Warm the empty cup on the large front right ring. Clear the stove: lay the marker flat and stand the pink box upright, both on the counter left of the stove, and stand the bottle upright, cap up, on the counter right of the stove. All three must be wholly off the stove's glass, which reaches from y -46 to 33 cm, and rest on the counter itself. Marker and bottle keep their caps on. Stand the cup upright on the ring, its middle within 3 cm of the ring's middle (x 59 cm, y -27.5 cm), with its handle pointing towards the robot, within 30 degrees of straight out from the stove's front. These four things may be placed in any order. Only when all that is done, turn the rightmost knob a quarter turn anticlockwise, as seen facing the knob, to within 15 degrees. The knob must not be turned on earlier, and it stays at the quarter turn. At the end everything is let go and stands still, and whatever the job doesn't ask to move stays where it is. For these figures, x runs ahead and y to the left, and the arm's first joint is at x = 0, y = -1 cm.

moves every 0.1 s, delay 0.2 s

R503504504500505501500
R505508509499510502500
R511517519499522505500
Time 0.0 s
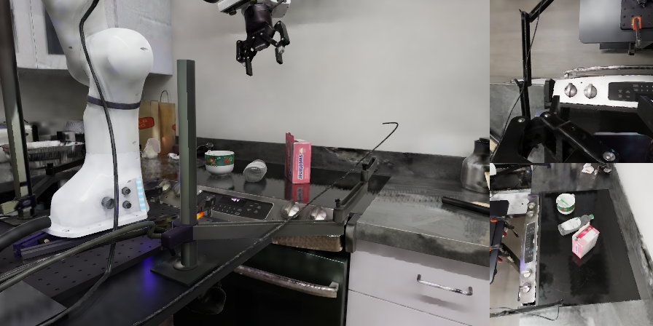C510 R514479466510593465419528551088e418396413

R517523528498531507500
R524529536498539510500
R529532540497544512500
R532534543498547513500
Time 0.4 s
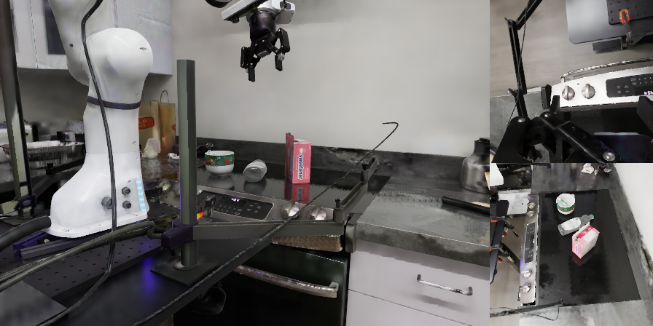C510 R515484470501593464429525565088e425395419

R533534544499548514500
R533533545500549514500
R532531545501549513500
R532529545502548513500
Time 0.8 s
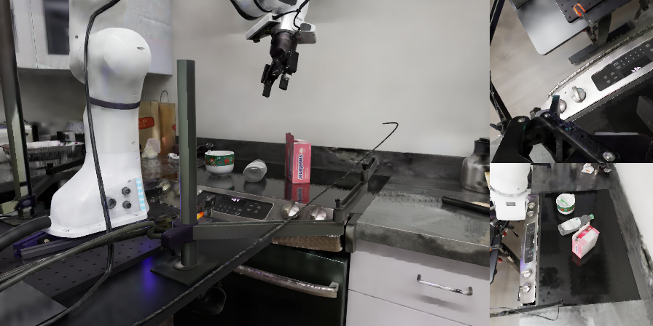C510 R522495481475592471462518591088e444397436

R531528544503548512500
R530528544504547512500
R530528544505547511500
R531529544506547510500
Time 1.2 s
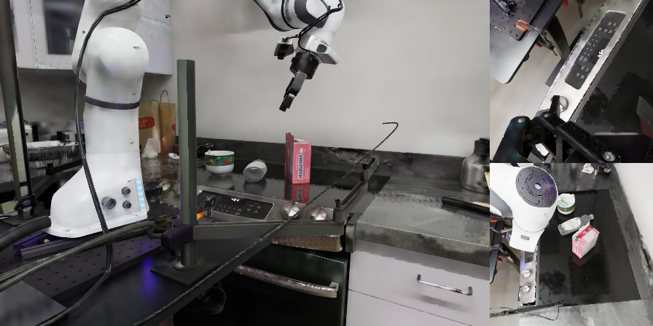C510 R529505492457590489501512599088e459403446

R533530544507548508500
R533530543508548507500
R532530543509548507500
R529530541510547506500
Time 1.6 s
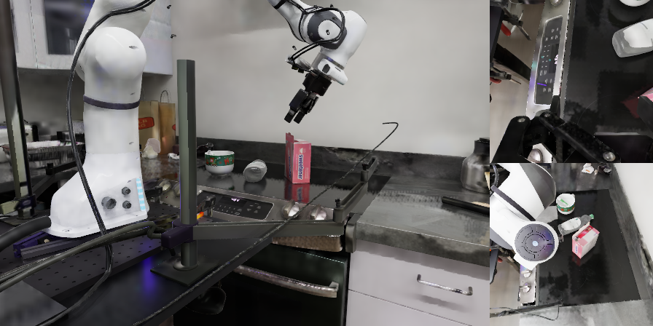C510 R537515505450585518545508589088e469410450

R527531539510547505500
R523528535510544504500
R520526532509541504500
R516520527508535503500
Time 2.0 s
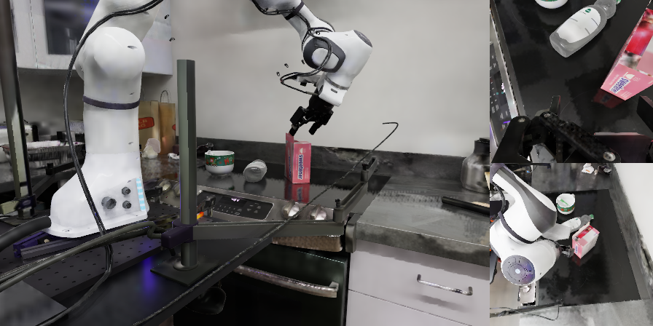C510 R548527519465578551584501555088e473413452

R514517523507530503500
R510511518506523502500
R508508514504518502500
R504503509503511501500
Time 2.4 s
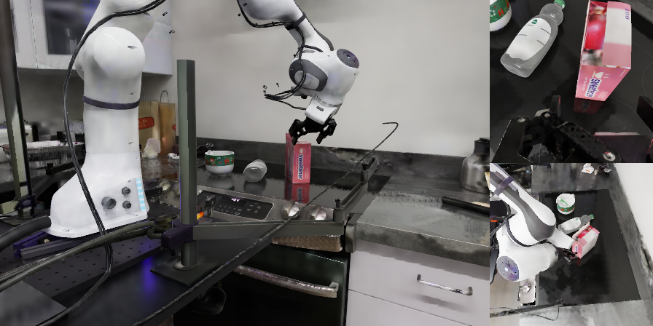C510 R554535527484573567597499524088e474415454

R502500505502507501500
R501498503501504501500
R500497502501503501500
R500497502
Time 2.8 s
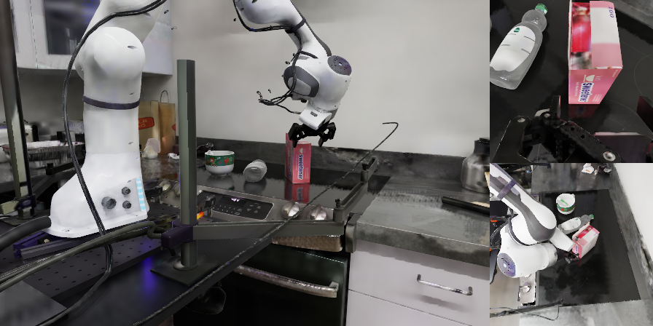C510 R555537529491571569599500514088e474415455

R500497502
R499497502
R499498501
R498498501
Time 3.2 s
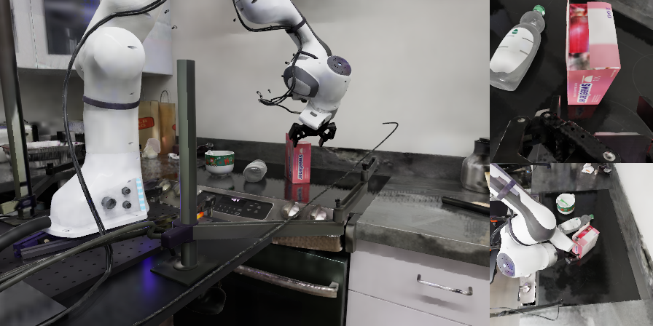C510 R556536530492571570599500512088e474415455

R499498500
R499498500
R499498500
R499498500
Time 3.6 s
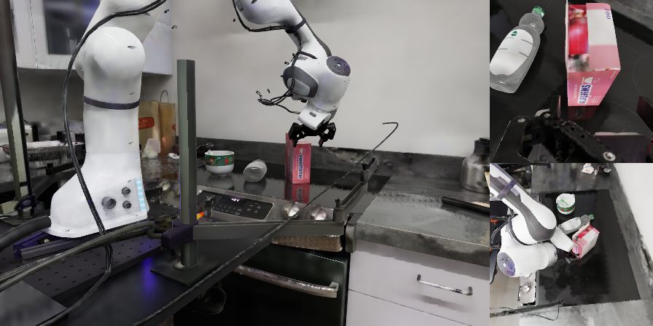C510 R556536530492571570599500511088e474415455

R499498499
hold
hold
hold
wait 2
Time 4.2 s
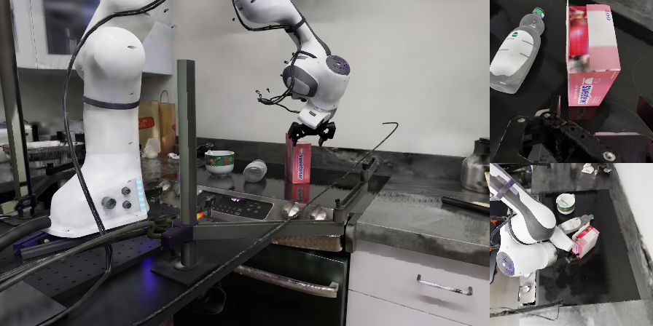C510 R555536530492571570599500511088e474415455

hold
R503506510
R506512520
R505521530
R505529536
R505532535
R506531531
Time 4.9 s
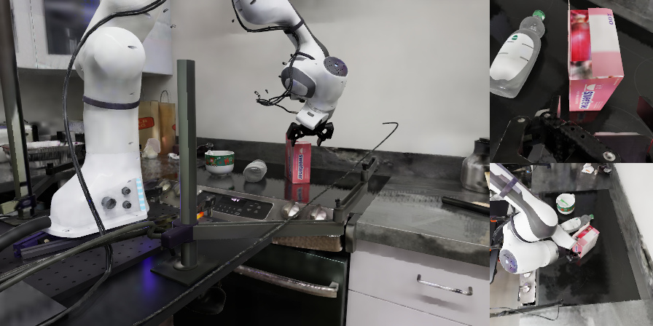C510 R554536532492570571599500511088e474415455

R506527524
R505522519
R505516513
R504512509
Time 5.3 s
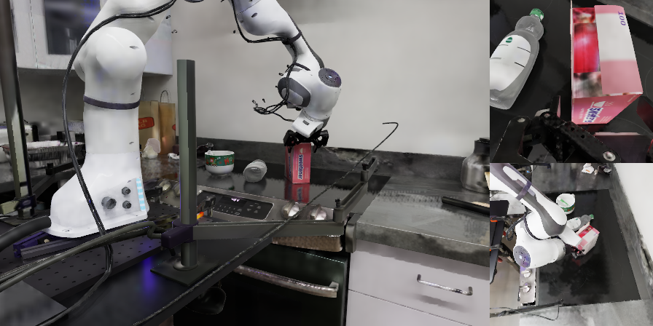C510 R553544541492571570599501511088e477420460

R505508507
R506507506
R506506506501499498460
R506507506500499498460
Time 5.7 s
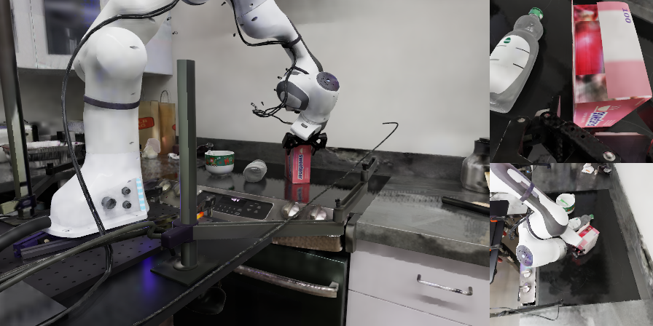C510 R552546542492571570599502510088e477421461

R506507505500499498460
R505507505500499498460
R505506505501499498460
R504507504500499499460
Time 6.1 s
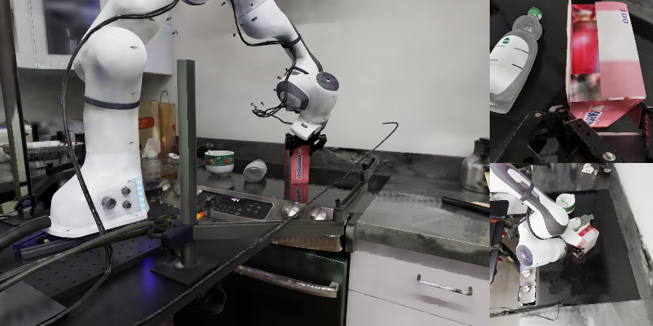C510 R552546542492571570600502510067e477421461

R503507502500499499460
R502507500500499499460
R501507499
R500507498
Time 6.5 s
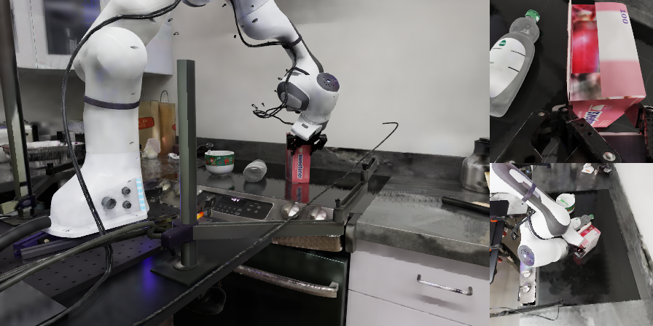C510 R553546544493570571600500510062e478422462

R500507498
R500507498
R499507498
R499507498
R499507498
R499507498
R499507498
R499507498
R499507498
R499507498
R499492499
R499478501
R488462511499497500490
R477446520499495500490
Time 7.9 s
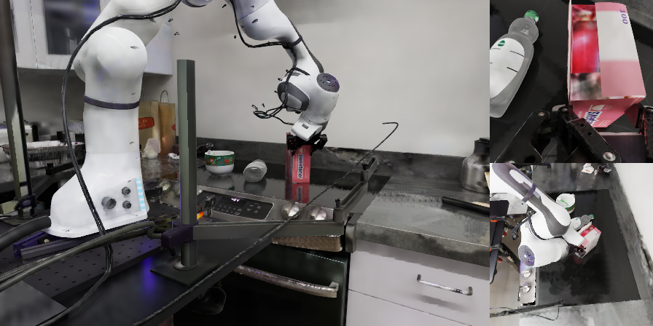C510 R554546544493570571599500510062e478422462

R459438533498492501490
R444435542498491502490
R431441545498489503490
R424449544498488503490
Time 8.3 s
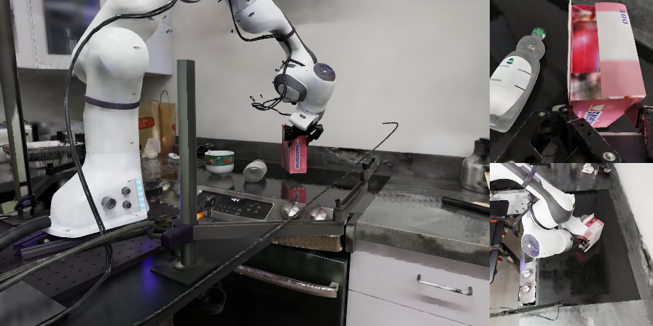C510 R550536553491570571599497516062e473419463

R421457540497487503490
R422462538497487502490
R422466536497487502490
R422469536497486502490
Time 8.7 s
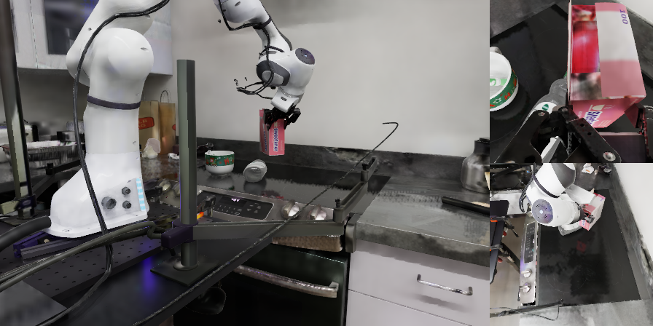C510 R529523571481569570596498529062e465414464

R423473536497486501490
R423476537497485501490
R424481538497485501490
R424486538497484501490
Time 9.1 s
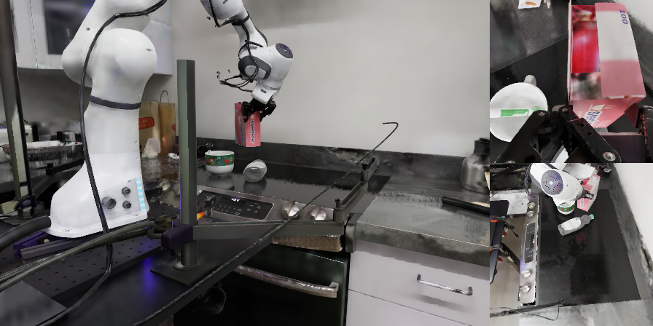C510 R506517586470569566590498543062e458412467

R425495538497484501490
R425504538496483501490
R426514537496482501490
R427521536496482501490
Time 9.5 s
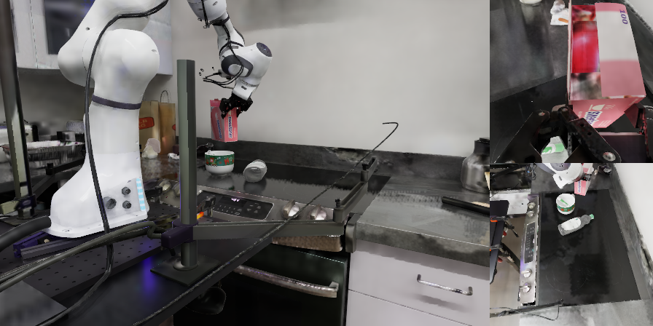C510 R481514599460570560582497558062e454413471

R429529534497482502490
R431534532497482502490
R437538529497483501490
R442540526498483500490
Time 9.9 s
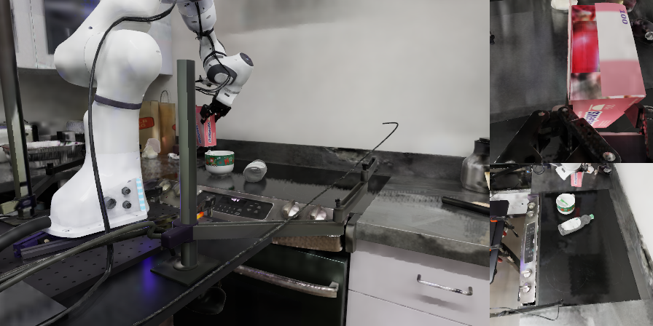C510 R457522610450570551570498572062e451420480

R455540521499485500490
R466538516499488500490
R482531511499491500490
R493525507500494500490
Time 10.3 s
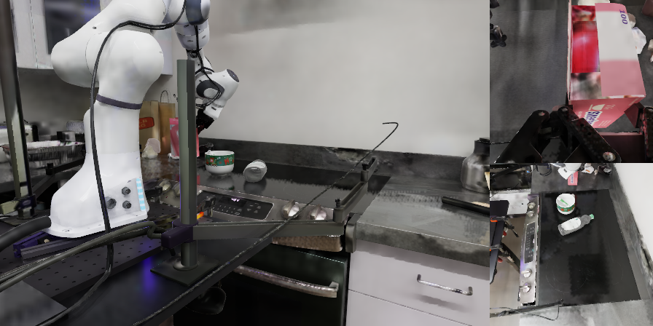C510 R439536617443571542559500581062e450431490

R500516504500496500490
R502510503500497500490
R502501502
R502497501
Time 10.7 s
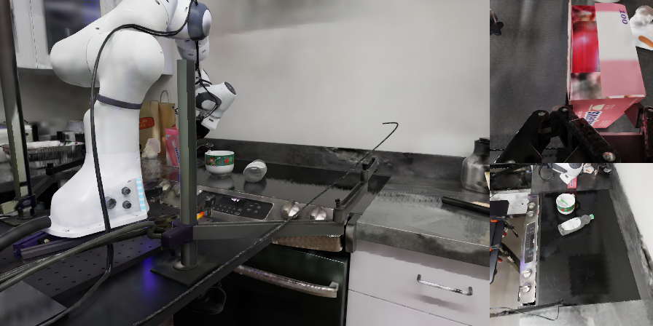C510 R435547619441571539555500583062e450439495

R502497499
R502497498
R502497498
R502497497
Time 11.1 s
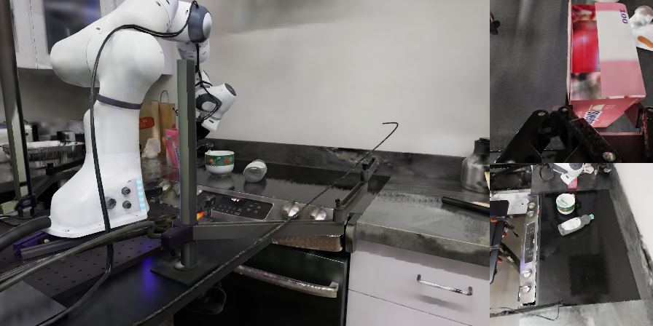C510 R435547620441570539555500583062e450440496

R502497497
R502497497
R502497497
R501497498
R499497499
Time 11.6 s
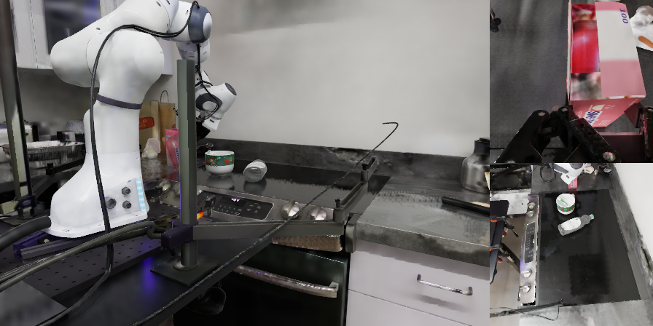C510 R435547620441571538554499584062e451440496

R498497500
R498497501
R498498501
R499498500
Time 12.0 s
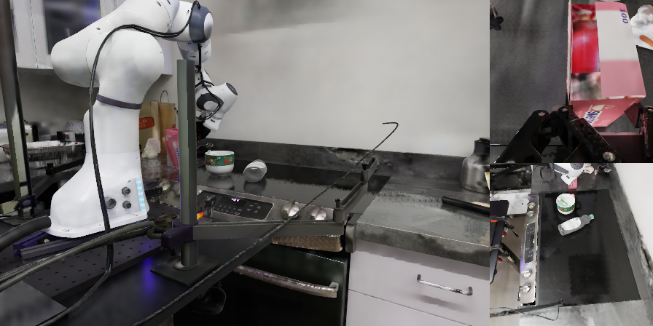C510 R436547619440571538553500585062e451440496

hold
hold
hold
R500499500500500500527
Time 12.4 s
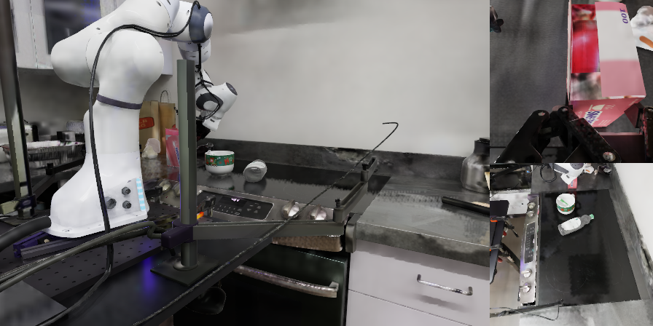C510 R435547620440571538553500585062e451440496

R500499500500500500527
R500499500500500500527
R500500499500500500521
R500501499500500500512
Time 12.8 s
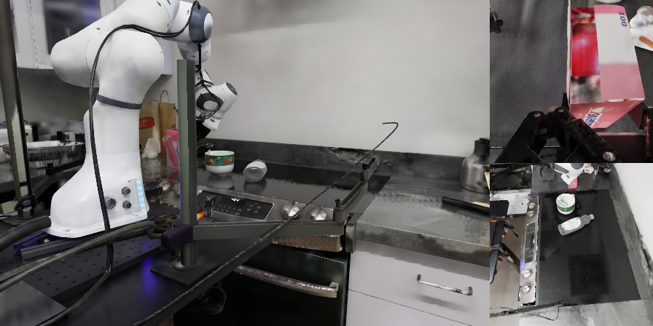C510 R435547620440571538553500585068e451440496

hold
hold
hold
hold
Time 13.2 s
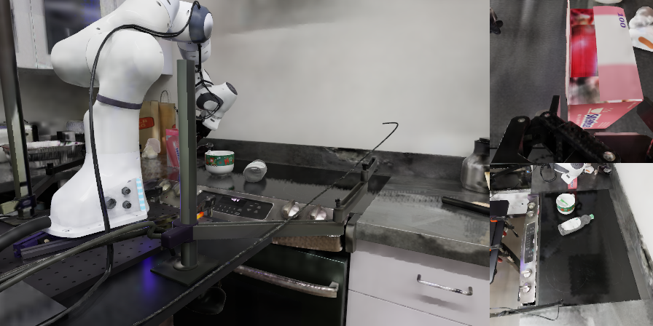C510 R435546620440570538553500585088e451440495

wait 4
R505494490
R510487483
R523473475500498499500
R534460470500496498500
R543462467499486495500
R548471465497476491500
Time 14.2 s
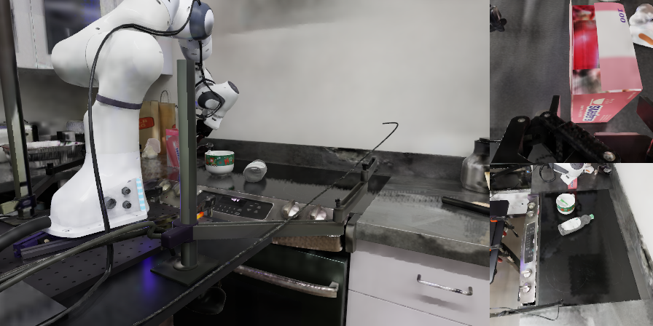C510 R438544617440571537554501584088e452438494

R545484459497466488460
R541494459498459486460
R537499461500455484460
R536502465501452484464
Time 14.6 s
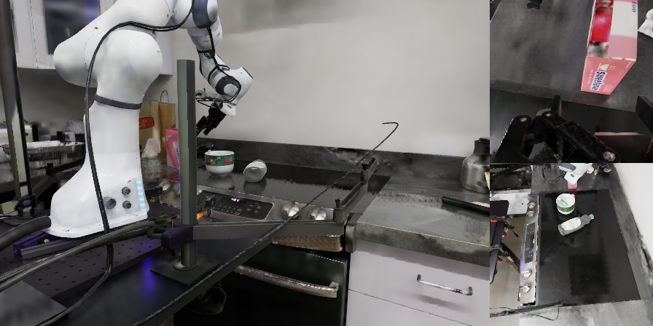C510 R451535605438576520533502594081e456433489

R536504469503451484473
R538505471504451484483
R536505475506453486492
R533504477507456487500
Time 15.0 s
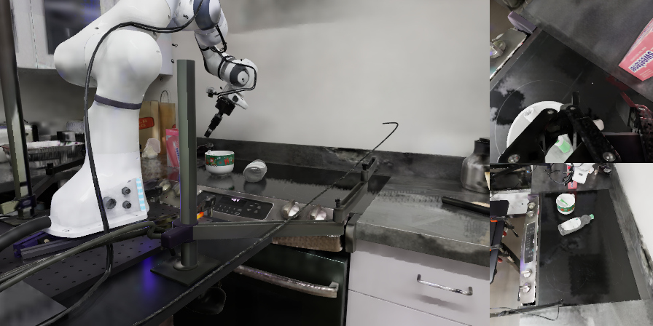C510 R462534590448585492488502599044e457434490

R528502481507461490500
R524500482506466491500
R518497485505473493500
R514496486505478494500
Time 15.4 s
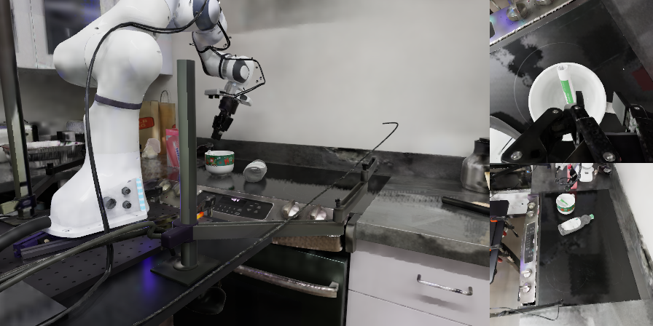C510 R471536583463591480454501589040e457435490

R508496492504485496500
R505497496504490497500
R503498499503493497500
R503499501503495497500
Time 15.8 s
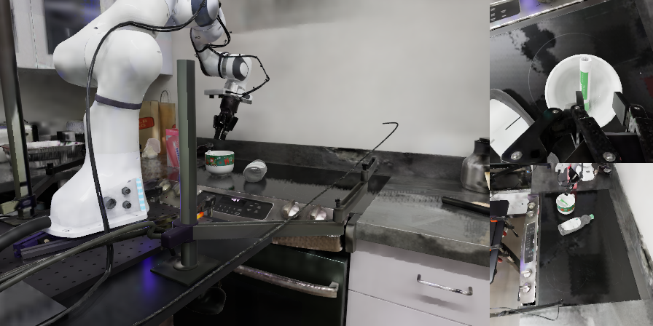C510 R475535579471593475436501577040e456432489

R502499502503495498500
R502499503503496498500
R501499502502496498500
R501499501502498498500
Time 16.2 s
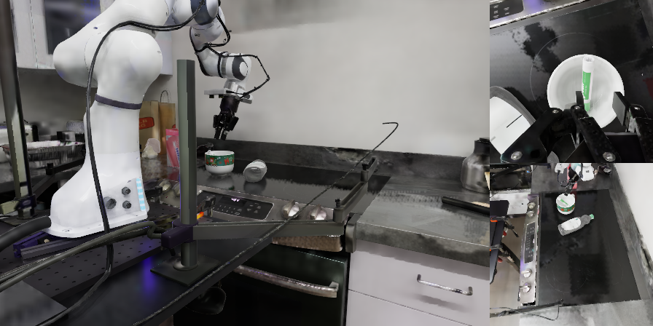C510 R476535578473593476434500575040e456431488

hold
hold
hold
hold
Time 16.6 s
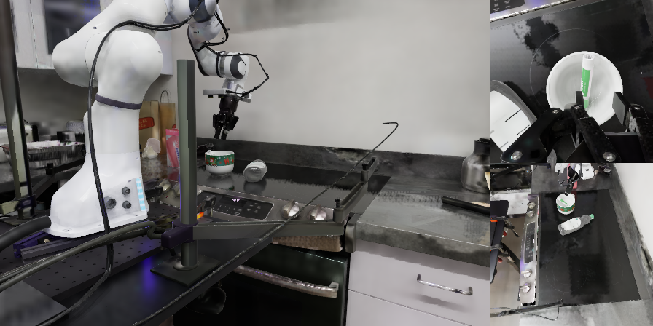C510 R476535579475594477432500573040e455430488

hold
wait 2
R497509498
R495518494
R491531491
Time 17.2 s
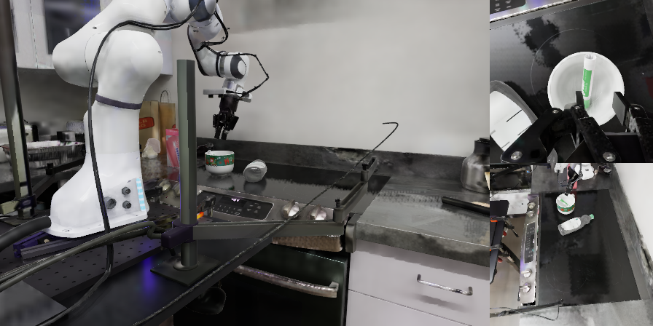C510 R476535578475594477432500573040e454430488

R489539489
R488541490
R488539492
R489533496
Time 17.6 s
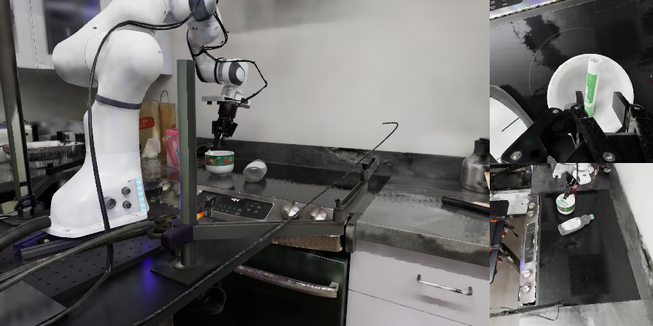C510 R475541576476594477432500574040e454430488

R491528498
R492522500
R493519501
R495514502
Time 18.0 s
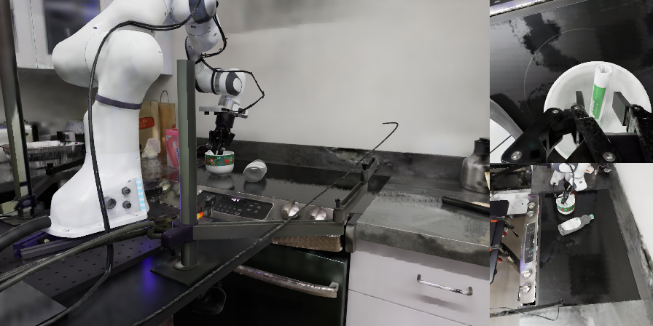C510 R472552573476594477432501573040e454431489

R496509504
R496506505
R497504505
R497504505
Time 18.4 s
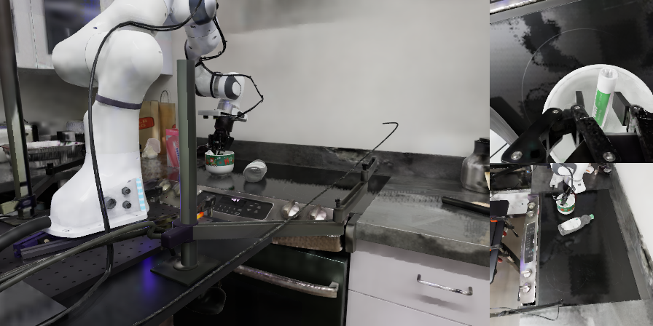C510 R471555572476594477432501573040e454431489

R497504505
R497504505500500502460
R497503505500500502460
R498502505500500501463
R499501504500500501472
